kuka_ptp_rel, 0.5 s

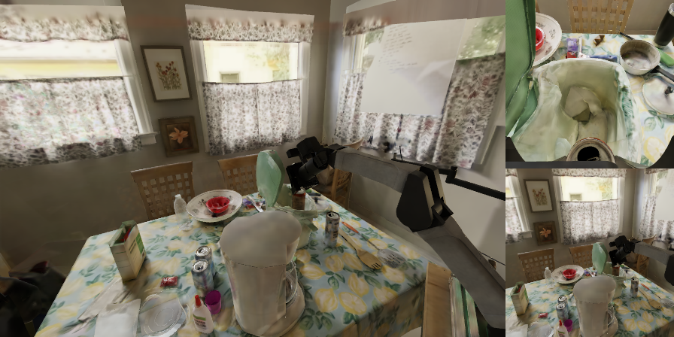R joints -16 138 142 -46 8 6, 578 -180 272, 67 -32 -67, -42 -91 2, 52. Camera 235 469 662, 63 -69 -36, -75 -65 -7

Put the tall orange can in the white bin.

PTP_REL {A1 -0.13, A2 5.04, A3 -1.49, A4 2.90, A5 -0.04, A6 0.27}
GRIP(41.0)
